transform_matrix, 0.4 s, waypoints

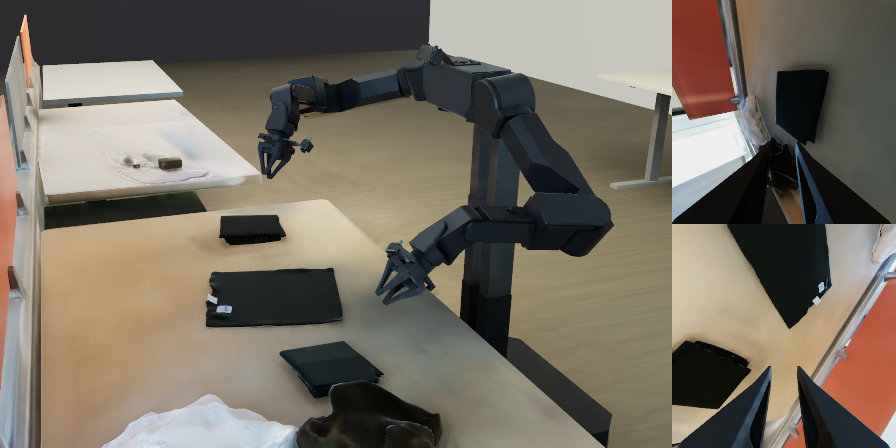R 489 -153 233, 43 39 -81, 61 54 58, 29. L 418 470 139, 82 7 -57, -57 -6 -82, 27. Camera 985 1751 802, -32 -88 -34, -94 34 0
right matrix: -0.671 0.605 0.429 0.489 0.742 0.544 0.392 -0.153 0.004 0.581 -0.814 0.233; gripper: 0.029
left matrix: 0.095 -0.571 0.816 0.418 -0.995 -0.060 0.074 0.470 0.007 -0.819 -0.574 0.139; gripper: 0.027

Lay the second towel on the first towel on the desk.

done
